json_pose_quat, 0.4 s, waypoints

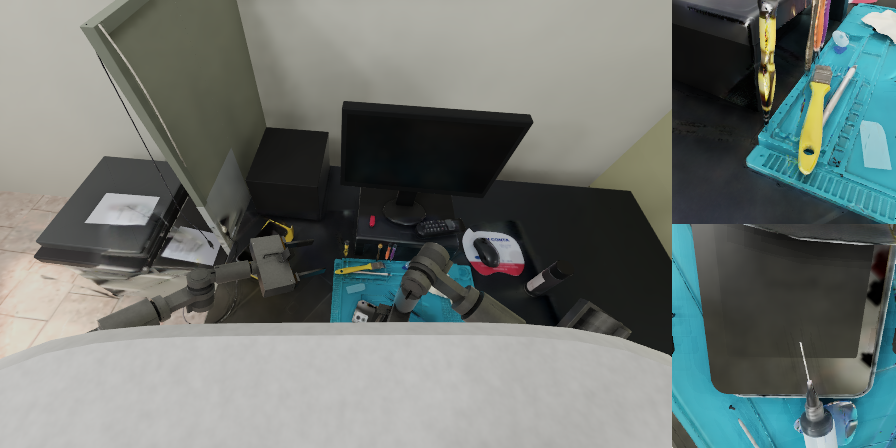R 294 -165 36, -1 0 -100, 91 -41 0, 83. L 469 62 137, 35 -88 -31, -93 -37 1, 94. Base. Camera 63 0 910, 56 0 -83, 0 -100 0
{"right": {"position": [0.294, -0.165, 0.036], "rotation": [0.000, 0.838, 0.545, -0.003], "gripper": 0.083}, "left": {"position": [0.469, 0.062, 0.137], "rotation": [0.331, 0.672, -0.451, 0.486], "gripper": 0.094}, "base": [0.000, 0.000, 0.000]}

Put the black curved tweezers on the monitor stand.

{"right": {"position": [0.294, -0.165, 0.059], "rotation": [0.000, 0.838, 0.546, -0.004], "gripper": 0.024}, "left": {"rotation": [0.332, 0.672, -0.450, 0.486]}}
